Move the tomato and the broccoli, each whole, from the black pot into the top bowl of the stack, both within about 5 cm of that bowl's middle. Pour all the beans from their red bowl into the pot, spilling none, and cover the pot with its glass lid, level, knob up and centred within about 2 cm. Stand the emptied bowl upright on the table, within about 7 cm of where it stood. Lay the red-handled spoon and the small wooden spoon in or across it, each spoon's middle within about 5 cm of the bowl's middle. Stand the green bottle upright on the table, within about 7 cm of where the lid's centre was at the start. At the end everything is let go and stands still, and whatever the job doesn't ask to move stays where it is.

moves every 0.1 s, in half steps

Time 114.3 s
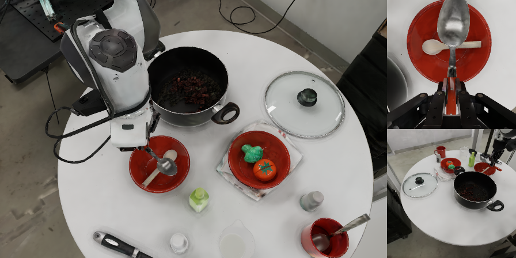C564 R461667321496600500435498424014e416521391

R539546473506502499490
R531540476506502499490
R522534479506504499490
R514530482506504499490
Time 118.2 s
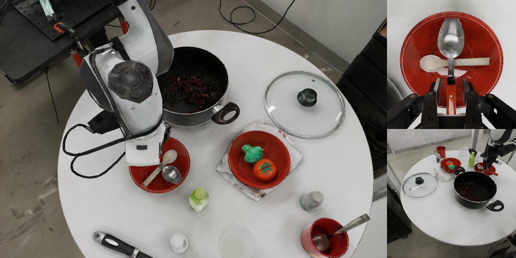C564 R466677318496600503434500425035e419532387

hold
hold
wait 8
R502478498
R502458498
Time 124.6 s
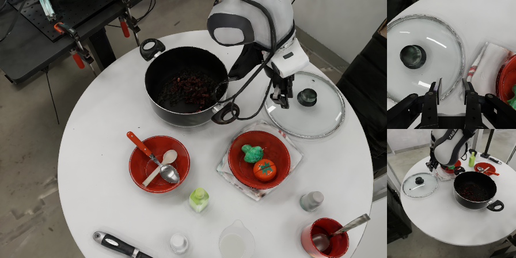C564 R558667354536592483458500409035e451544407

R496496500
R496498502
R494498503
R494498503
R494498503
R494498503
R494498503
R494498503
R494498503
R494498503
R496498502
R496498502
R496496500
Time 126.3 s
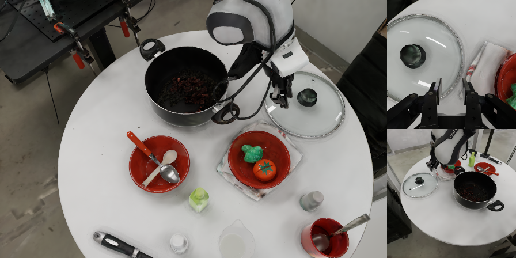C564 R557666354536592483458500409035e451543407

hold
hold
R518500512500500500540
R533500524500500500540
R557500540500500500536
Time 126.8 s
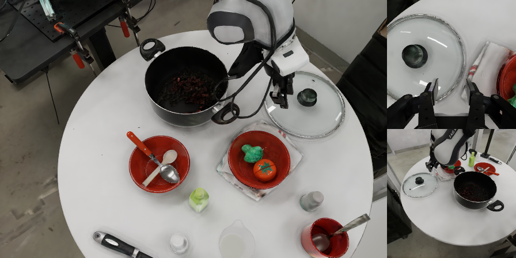C564 R558666356536592484458500409050e452543408

R578500551500500500528
R580502547500500502519
R586520544498502502511
R585538536
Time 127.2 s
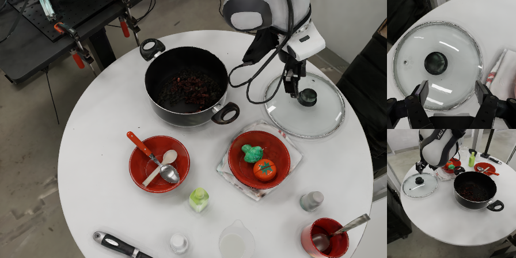C564 R568664365535592485459501409074e456545412

R580550529
R569562518
R557566507
R546564497
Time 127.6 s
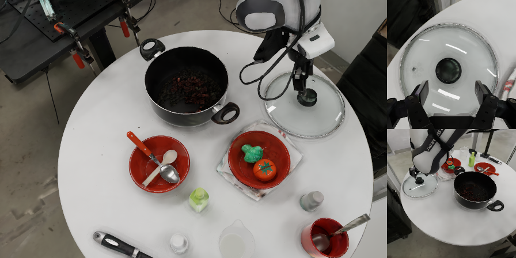C564 R575671370534593485459500409074e459554416

R539558493
R535546492
R532540494
R528534495
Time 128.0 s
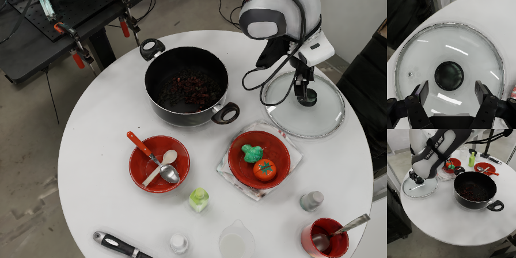C564 R577676369535592484458500409074e460562417

R524532497
R522532497
R520534498
R518530498
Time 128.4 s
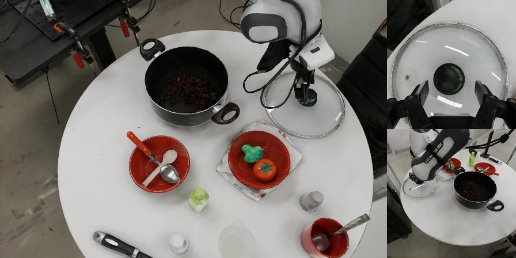C564 R578679368535592484458500409074e460567417

R516524500
R516520500
R514514502
R512512503
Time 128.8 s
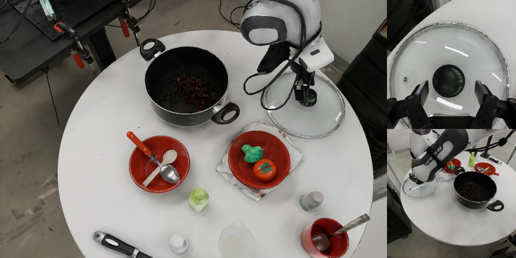C564 R579680368535592484457500410074e460569418

R512512503
R512508501
R513500494
R513492490
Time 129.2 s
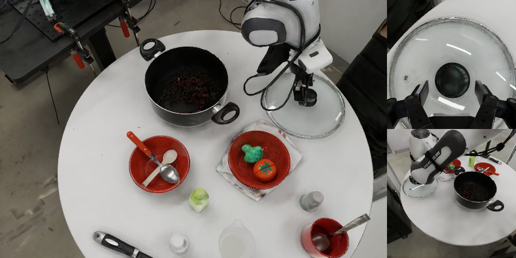C564 R579683370534593484458500409074e461572419

R511488489
R505488491
R502494496
hold
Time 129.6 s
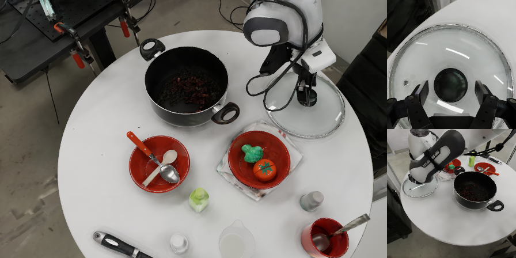C564 R581681368535592483458499409074e461573419

hold
R496502502
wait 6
R498500502502500500460
R498498500502500500460
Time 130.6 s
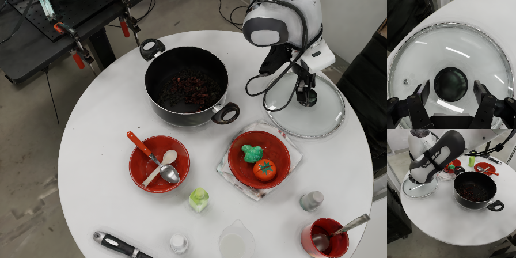C564 R580682368535592483458499409066e461574419

R500496500502500500460
R500496500502500498460
R500496500500500500460
R500496500500498500460
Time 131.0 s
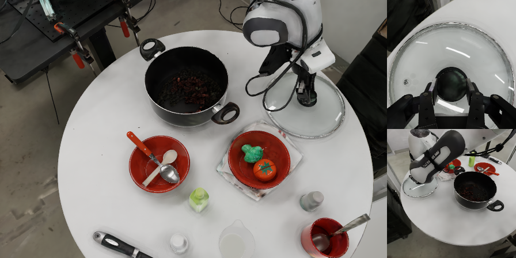C564 R580682368535592483458500409046e461574419

R500496500500498500460
R500496500500498500460
hold
hold
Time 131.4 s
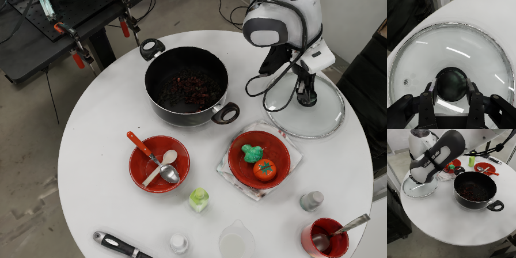C564 R580682368535592484458500409046e461573419

hold
hold
hold
hold
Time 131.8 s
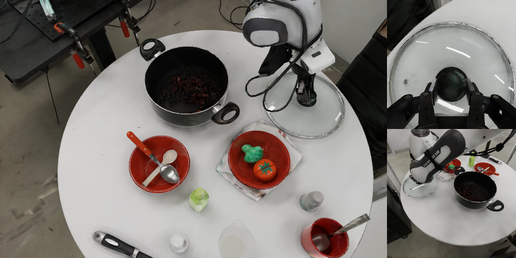C564 R580682368535592484459500409046e461573419

hold
hold
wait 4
R502478498
R502460498
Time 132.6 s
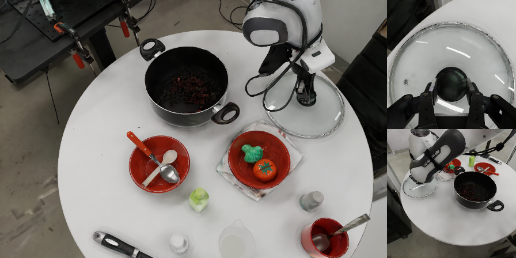C564 R580681369535592484459500409046e461571419

R486424498
R468396498500502498490
R432382502500504500490
R398380504500508502490
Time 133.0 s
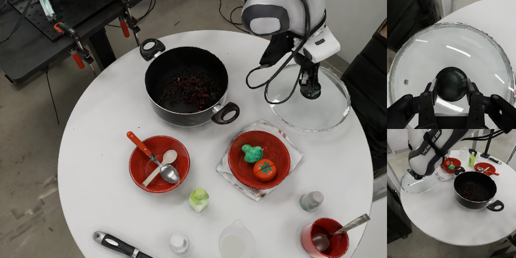C564 R579669368537591484459500409046e460557417

R370384509500508502490
R381426514501508506490
R362444522503508510490
R356448523503508508490
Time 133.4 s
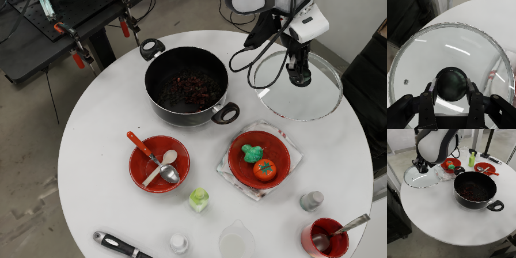C564 R565656369536592484458500409046e454534416

R357428515500510502490
R364424506498510500490
R371428503498510498490
R381438502498510498490
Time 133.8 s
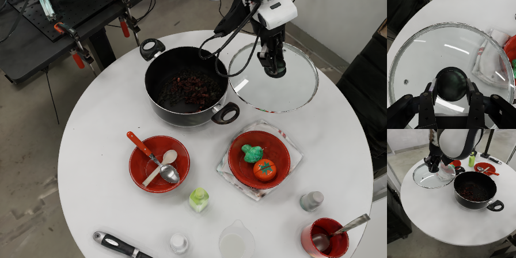C564 R546649371534593484456500410046e447519417

R417456500498508498490
R423466497498508498490
R425474495498508496490
R417478494497508494490
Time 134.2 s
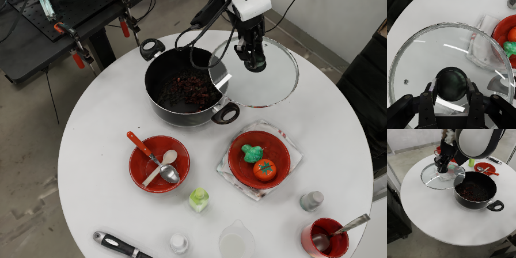C564 R533647373533593483455500411046e441511419

R438478489497508494490
R434478488498508496490
R432478486498508496490
R422478487497508494490
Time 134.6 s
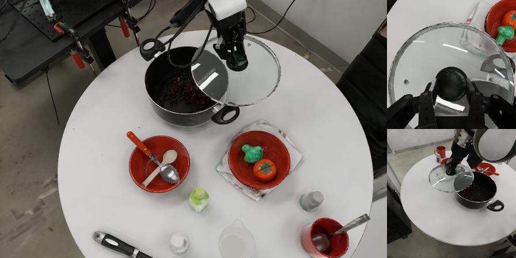C564 R521647375532593483453500412046e437506420

R444478484497506494490
R438478483495506495490
R436478483495506495490
R425480483495506495490
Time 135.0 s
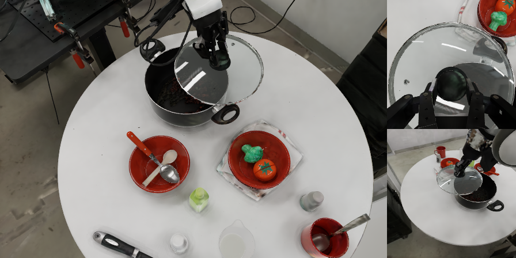C564 R510648376532593483452501413046e433503420

R446480482496506496490
R441480481496504496490
R445478478495504495490
R445478478495504495490
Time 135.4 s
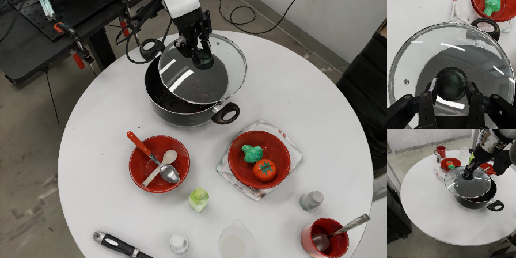C564 R499648377532593483450501413046e429500420

R447480476493504495490
R465478474493502495490
R479486474493502495490
R491492473493502495490
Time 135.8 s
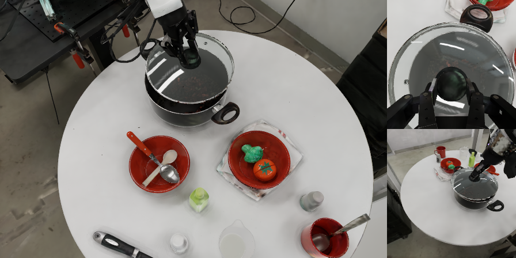C564 R491649378532593483449501414046e427499420

R497496472493502495490
R500500470493502495490
R504502469493502495490
R506506469495502495490
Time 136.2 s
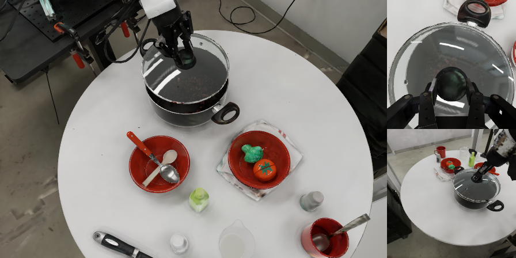C564 R488649378532593482449501414046e427499420

R506508469495502495490
R508510469493502495490
R510506467493502495490
R514502464494500497490
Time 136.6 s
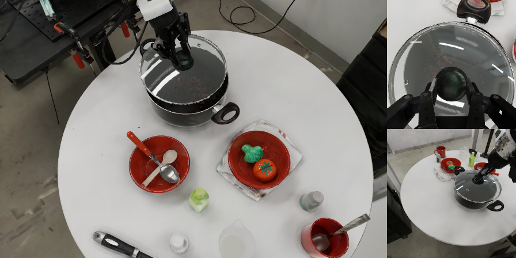C564 R486651379532593483449502414046e428500419

R518498466494500497490
R520494465494500497490
R520494465493502495490
R520494465493502495490
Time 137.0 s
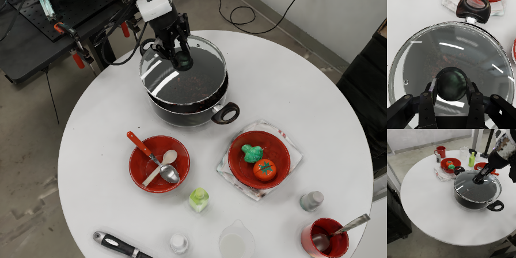C564 R486651378532593482449501414046e428500419

R520496467494502497490
R517500476
R514504486
R507504495
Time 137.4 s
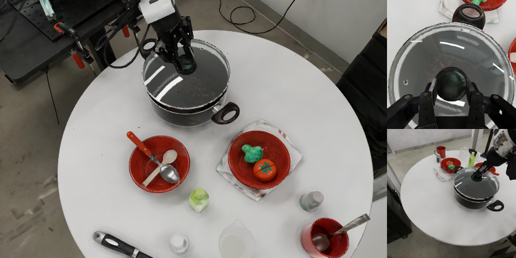C564 R488650374533592480449500414046e429501419

R502504500
hold
hold
R498498500
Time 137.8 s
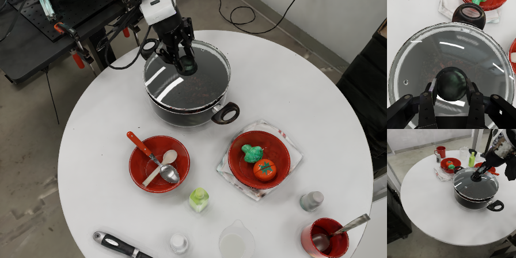C564 R489651374533592480448500414046e430502419

R498496500
R498496502
R498496502
R498502502
R498506502
R498512502
R498518502
R498520502
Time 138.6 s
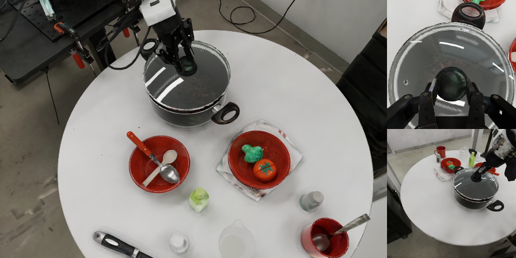C564 R489652374533592479448500415046e431502418

R498524502
R500524500
R502522498
R504516496
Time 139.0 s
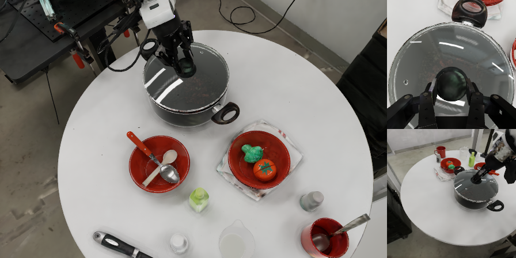C564 R488655375533592480447500415046e432504417

R504512496
R504508496
R504506498
R502504498
R502504498
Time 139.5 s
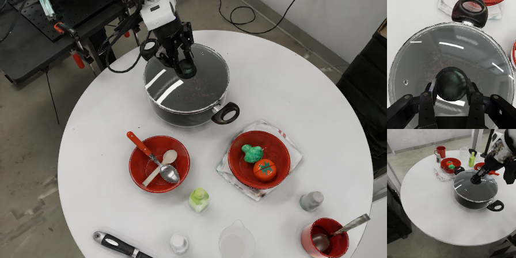C564 R488655374533592480448500415046e433505417

R502504498
R502504498
hold
hold
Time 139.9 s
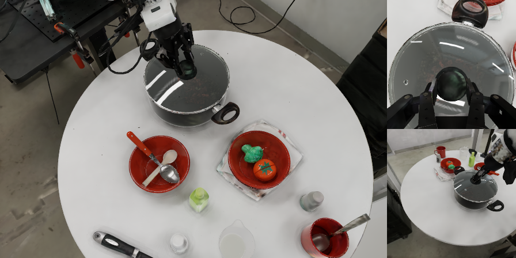C564 R489656374533592480448500415046e433505417

hold
hold
hold
R500498500502500500527
R498498500502500500527
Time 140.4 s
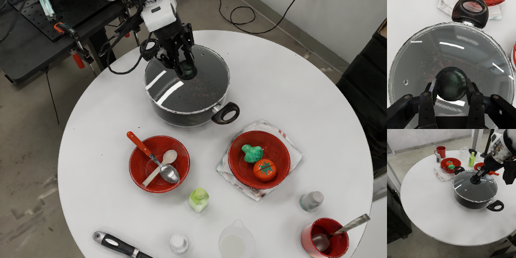C564 R489656374534592479448500414049e433505417

R498500500502500500527
R495502505502500502520
R491506507502500502512
R491506507
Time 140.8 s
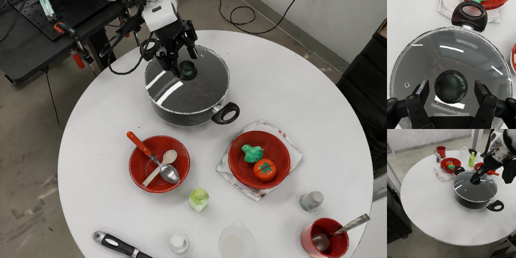C564 R490655373534592479448500414073e433505417

R491506507
R491506507
R493504509
R497504506
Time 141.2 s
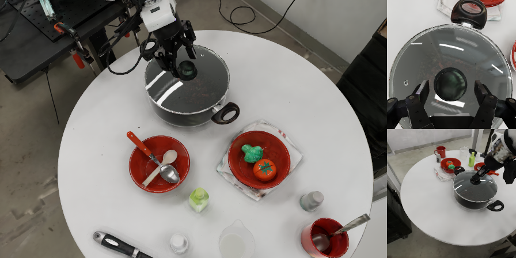C564 R489656374534592479448500415073e433505416

R498502504
hold
hold
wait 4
R500476500
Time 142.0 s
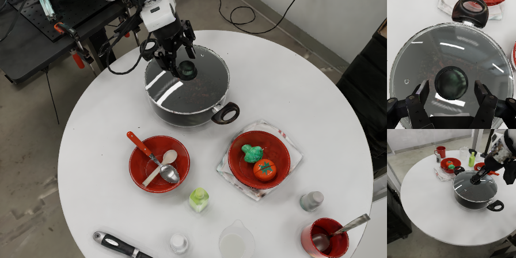C564 R488656374534592480448500414073e432505416

R500452500
R497422476502506502500
R492398453504510504500
R485414427505514505500
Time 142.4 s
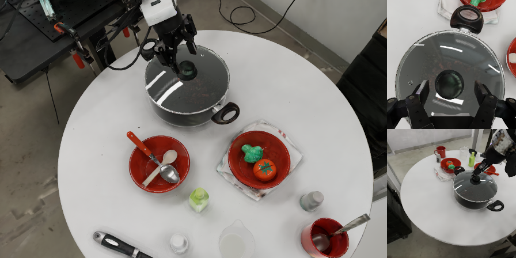C564 R489648371532593481447501415073e425500417

R481436408503516506500
R484466399503516506500
R498490428504512504500
R506502429504510502500
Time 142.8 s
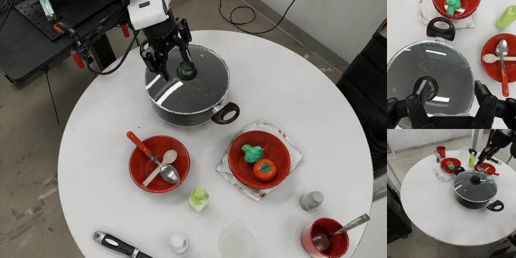C564 R484640358527594480441500419073e415496415

R509512422504508502500
R508518411504508502500
R509520424504508502500
R511526420506508501500
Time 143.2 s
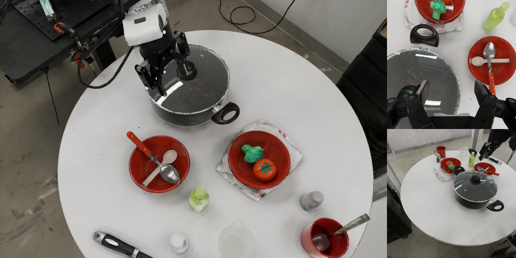C564 R482640346524595480438499422073e412498410

R513532418506508501500
R513536408506510501500
R515534424506508499500
R517542423506508499500
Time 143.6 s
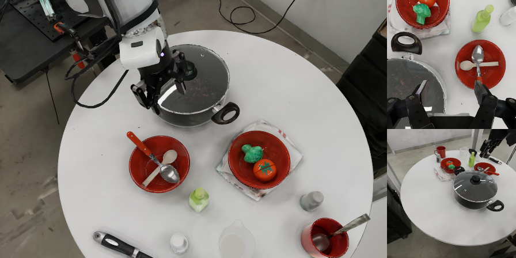C564 R480642335521596480434499425073e411503404

R517550421506510499500
R514554416506510499500
R516550428506508499500
R514552434504508500500
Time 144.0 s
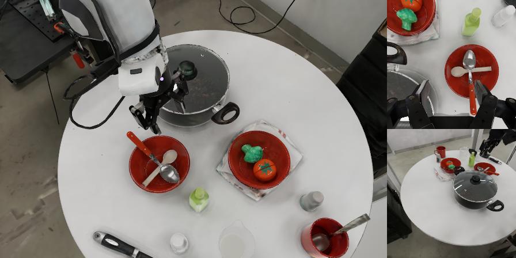C564 R480647325519596481431499428073e411509398

R514550444504506500500
R514546450504506500500
R513542456504506500500
R513538460
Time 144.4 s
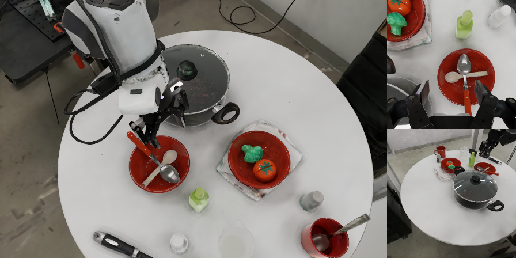C564 R480651319518597482429500429073e412514394

R512536466
R513534472502504500500
R511532475
R511530477
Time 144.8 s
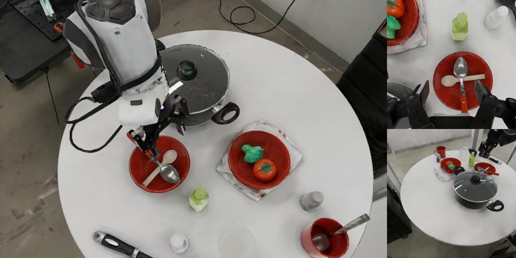C564 R479653315517597482428500430073e412517392

R511530477
R512526482502502500500
R513524486
R513522490
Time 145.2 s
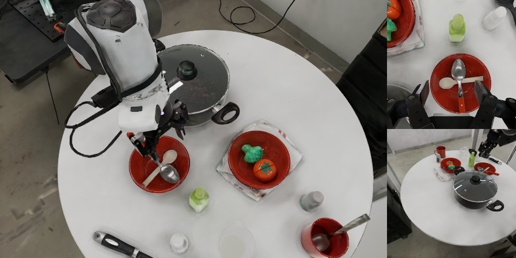C564 R479654313517597482428500431073e412518391

R511520495
R512518497
R512518497
R512516497
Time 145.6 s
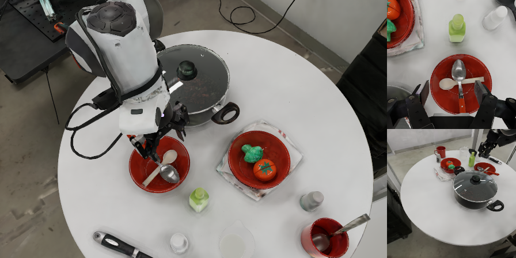C564 R480656313517597483427501431073e413519391

R510512497
R508506497
hold
hold
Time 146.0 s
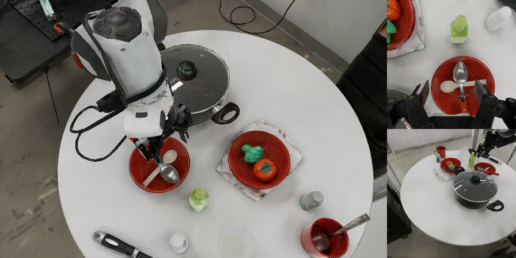C564 R481657312517597483427501431073e414521390

R496496500
R496498502
R496498502
R498498502
R498498504
R498498504
R498498504
R498498504
R498498504
R498498504
R498498504
R498498504
R498498502
R498496502
R498496500
R498496500
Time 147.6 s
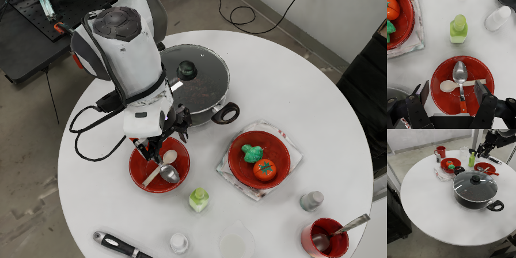C564 R481657313517597483427500431073e414521390

hold
hold
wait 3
R512504480
R524506463
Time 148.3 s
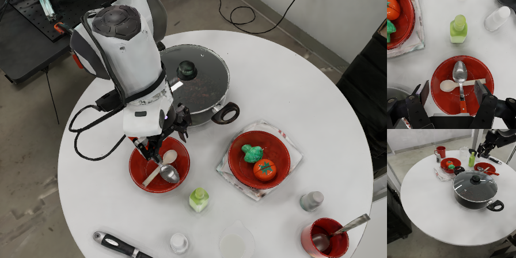C564 R481656312517597483427500431073e414521390

R539512439
R555520421
R563530418
R569548415
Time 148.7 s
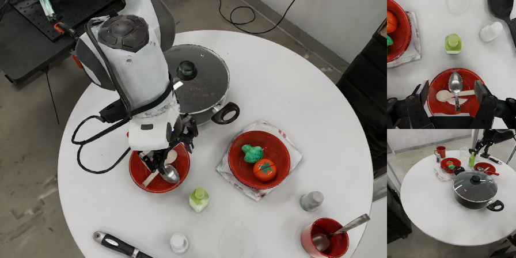C564 R485655304517597482427500431073e416526388

R571564415
R564568424
R555576437
R543578451
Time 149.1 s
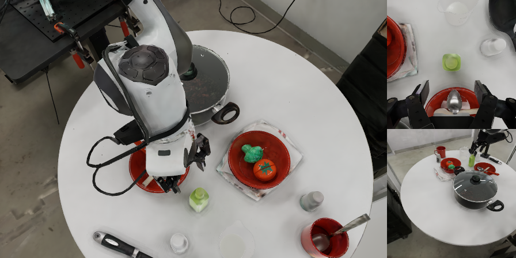C564 R492662296517597482427500431073e420538385

R534574462
R529566468
R523554473
R520546478
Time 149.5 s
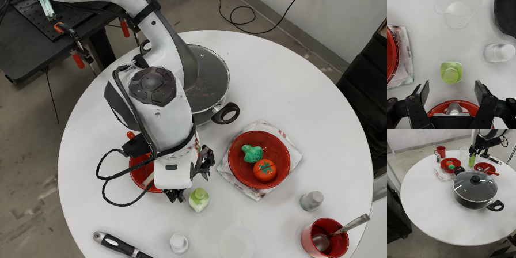C564 R494669293517597482427501431073e422547383

R518540480
R516538484
R514536486
R513538486
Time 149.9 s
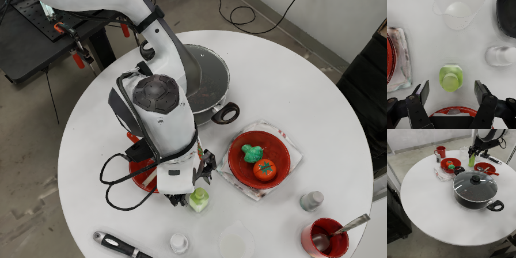C564 R495672292518597482427501431073e423551383

R513536488
R511530489
R509526491
R507520491
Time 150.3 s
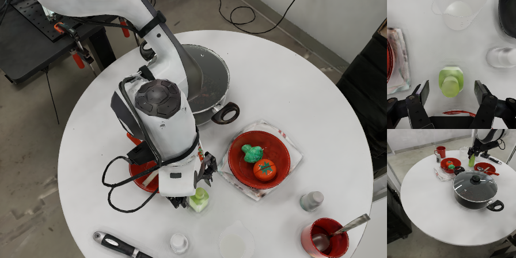C564 R496674291518597482427501431073e423553383

R507518493
R507518493
R507518495
R507516493
